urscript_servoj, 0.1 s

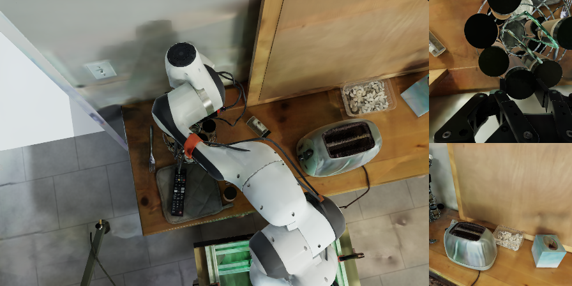R joints 8 4 17 -103 -1 106 27, 526 237 260, -2 1 -100, 2 100 1, 43. Camera 121 218 1448, 22 -3 -97, -13 -99 0
servoj([0.1329, 0.0774, 0.2949, -1.8008, -0.0155, 1.8471, 0.4645])
rq_move(129)

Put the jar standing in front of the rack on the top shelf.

servoj([0.1334, 0.0817, 0.2934, -1.8174, -0.0192, 1.8742, 0.4658])
rq_move(245)
